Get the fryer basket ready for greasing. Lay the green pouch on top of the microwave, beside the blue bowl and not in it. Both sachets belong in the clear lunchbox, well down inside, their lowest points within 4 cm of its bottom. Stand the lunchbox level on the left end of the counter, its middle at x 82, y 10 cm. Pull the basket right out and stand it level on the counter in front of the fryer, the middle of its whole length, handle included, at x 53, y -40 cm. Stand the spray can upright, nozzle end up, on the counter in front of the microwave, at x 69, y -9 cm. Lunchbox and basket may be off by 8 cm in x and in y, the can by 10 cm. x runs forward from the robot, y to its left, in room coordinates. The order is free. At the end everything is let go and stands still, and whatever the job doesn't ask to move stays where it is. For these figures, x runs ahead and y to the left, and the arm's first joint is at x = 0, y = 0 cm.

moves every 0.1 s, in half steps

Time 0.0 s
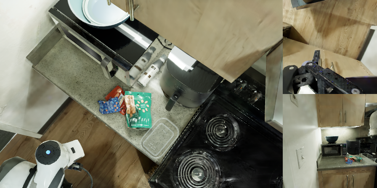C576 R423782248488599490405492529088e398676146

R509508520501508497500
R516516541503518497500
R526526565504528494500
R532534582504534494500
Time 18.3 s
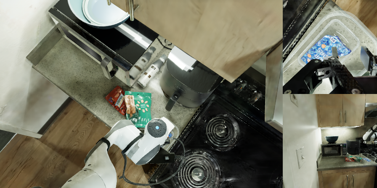C576 R514818269501600490400501493040e438689209

R486496471510444492500
R486494471508446493500
R487494473508446493500
R487494473511444494500
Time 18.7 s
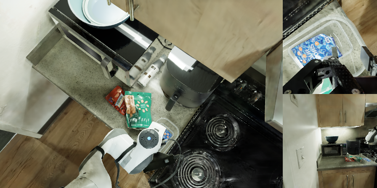C576 R511818266505600496405504470040e435686204

R487494475511444494500
R487494475511446494500
R489492480509452495500
R491492486509462495500
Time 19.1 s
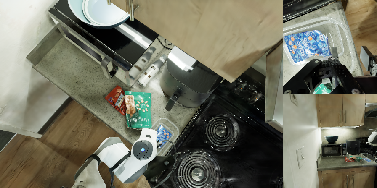C576 R508818261508600503418508443040e433683199

R494492489509466497500
R495492491509466497500
R497492492508470497500
R500492494506474498500
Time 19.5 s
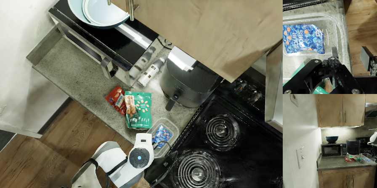C576 R506818259509599507428511431040e432681197

R501492496506476498500
R504492501506482498500
R508494504504490499500
R510494505504494499500
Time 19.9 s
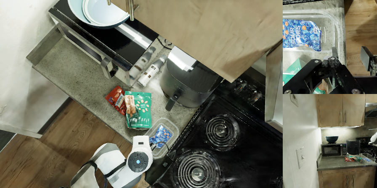C576 R505818258509599509434512426040e431680195

R511492507
R513492506
R513492506
R513494506
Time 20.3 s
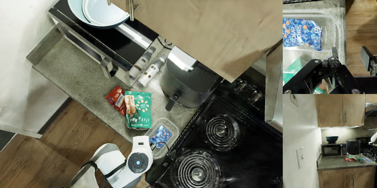C576 R506818258509599510435513425040e431680195

R508496506
R506498506
R504500507
R504502505
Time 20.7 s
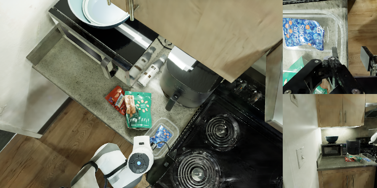C576 R506817259509599511435514425040e431680195

R503502501
R500504500
R500504500
R500504500
R500504500
R500504500
hold
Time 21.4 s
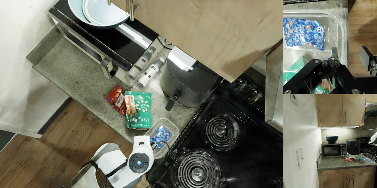C576 R507817259509599511435514425040e431680195

hold
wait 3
R501518502
R501536504
R504550505
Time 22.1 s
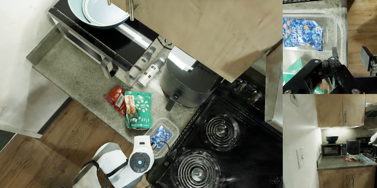C576 R506820259508599510435513425040e433681196

R507556508
R509558509
R511556509
R511538509
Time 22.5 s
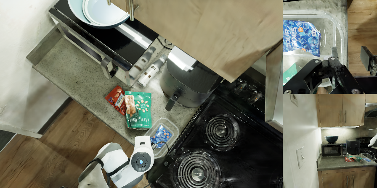C576 R506827259507599510434512426040e437684198

R511522507
R510508505500500494500
R509500503500500494500
R509498501500500494500
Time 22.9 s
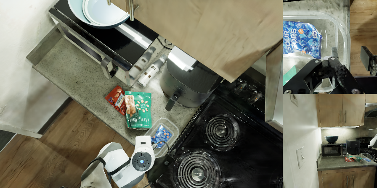C576 R507830260507599511435513425040e439686200

R504500501
R502500499499502496460
R498502501499502498460
R497502499500502500463
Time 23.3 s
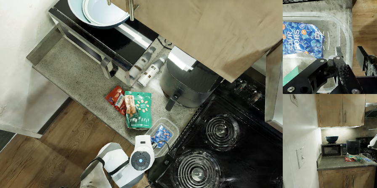C576 R508830261509599510435514425023e439686200

R497502497500500500472
R499502496500500500481
R497500497500500500490
R497500497500500500490
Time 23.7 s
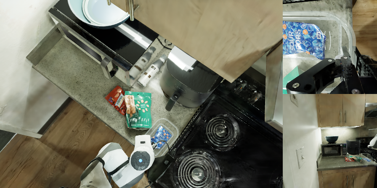C576 R508830261509599511435514425010e439686200

R497500497500500500490
R497500497
R497500497
R497500497
R497500497
R494480494
R488460489
R478434486
R472410484
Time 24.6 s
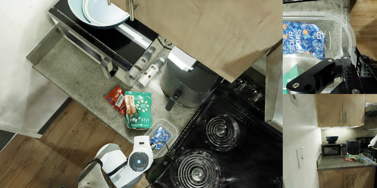C576 R506827259510599511435514425010e436684199

R461392484
R451384485
R450396489
R453410491
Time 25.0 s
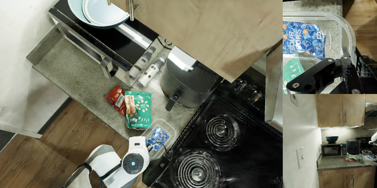C576 R502814257510599510435514425010e426678193

R465440495
R474462498
R482478504
R487486506
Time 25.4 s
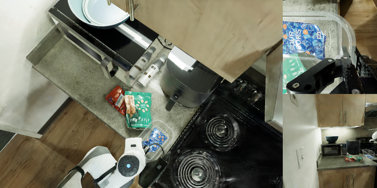C576 R499809256511599510435514425010e421676190

R491486509
R493486511
R494484508
R498486507
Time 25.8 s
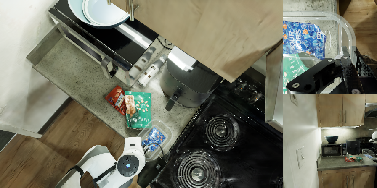C576 R498808256509599510434514426010e420675189

R503490503
R504496501
R506502500
R504504499
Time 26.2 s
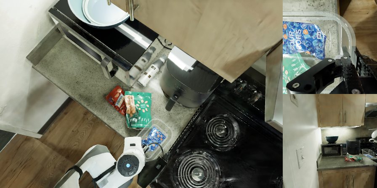C576 R498807257509599511434514426010e419675189

R504504501
R503504501
R501504502
R501504502
R501504502
R501504502
R503504501
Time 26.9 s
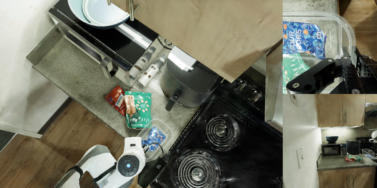C576 R498807257509599511435514425010e420675189

hold
hold
hold
hold
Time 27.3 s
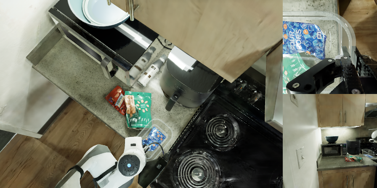C576 R498807257509599511435514425010e420675189

hold
R480500515
R459500528
R437500544500504500490
R420500552
R414498552499506498490
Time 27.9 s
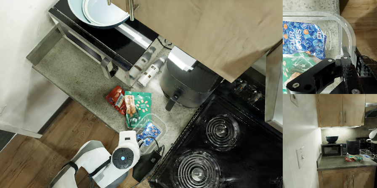C576 R491808264508599511435513425010e419675190

R413496548499506498490
R413494544499506496490
R415492541498506494490
R438492523498506494490
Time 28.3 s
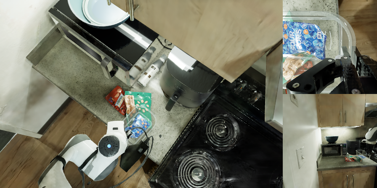C576 R480808272507599511434512426010e417675192

R438492523498506494490
R435492526498506494490
R425492534500506494490
R439492525500506494490
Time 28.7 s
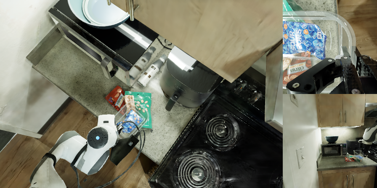C576 R471808278507599510433512427010e415675193

R437492525501506496490
R436492528500506494490
R428492537498506494490
R442492528498506494490
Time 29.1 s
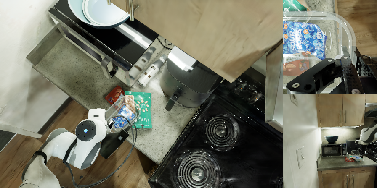C576 R459808285507599510432513428010e413675194

R441494532499506496490
R441494537499506496490
R430496544499506496490
R446498535499506496490
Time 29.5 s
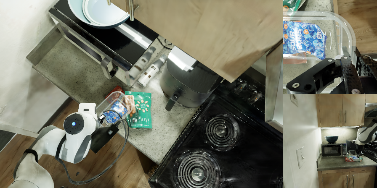C576 R451807290508599511431513429010e411675195

R443500538499506496490
R441502543497506497490
R432504550497506497490
R446504541497504497490
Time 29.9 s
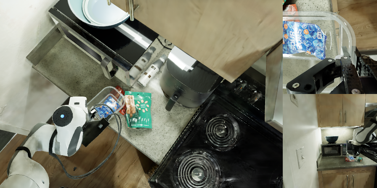C576 R440807298508599511430513430010e411676198

R444506542499506496490
R444506546499506496490
R433506552499506496490
R448504541497506497490
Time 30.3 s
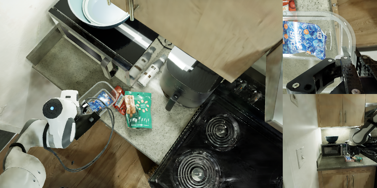C576 R431808304508599511429513431010e411677202

R445504544497506497490
R444506548497506497490
R434506556499506496490
R449508542499506496490
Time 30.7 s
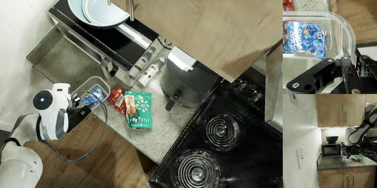C576 R422808311508599510428513432010e411679206

R446508546499506496490
R444508548499506496490
R435508558499506496490
R449508544499506496490
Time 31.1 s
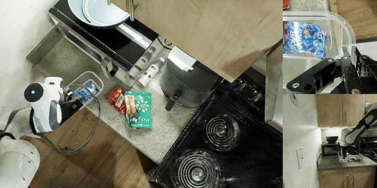C576 R413808318508599510427512433010e411682211

R447510549499506496490
R448512553498506494490
R439514563498506494490
R453512549498506494490
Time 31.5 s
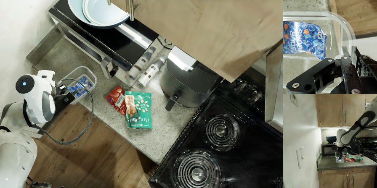C576 R405809325507599510426512434010e411685217

R455516555498504494490
R458520563500504494490
R453522573500506494490
R464520556500506494490
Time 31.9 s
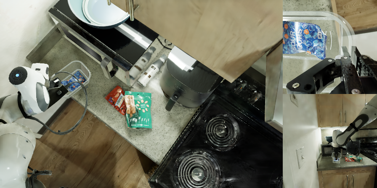C576 R397811334507599509425511434010e410690224

R466524562500504494490
R468526568499504492490
R463528580499504492490
R473526564499504492490
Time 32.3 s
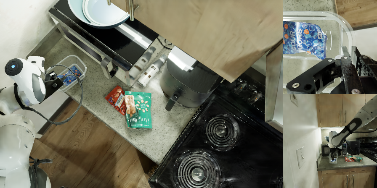C576 R391813342506599509425511435010e409696231

R470530567499504492490
R470532573499504492490
R466532581501504491490
R464536582501502491490
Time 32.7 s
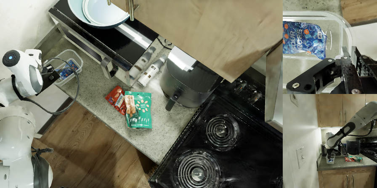C576 R385816351506599509425510435010e407705238

R468538576501502489490
R477536563501504489490
R482538548501504489490
R489538535501504489490
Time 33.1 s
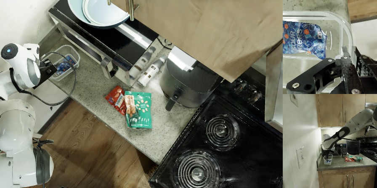C576 R381821359505600508425509435010e404714245

R494536525503502489490
R497528518503502489490
R497524511503502489490
R497520509503504489490
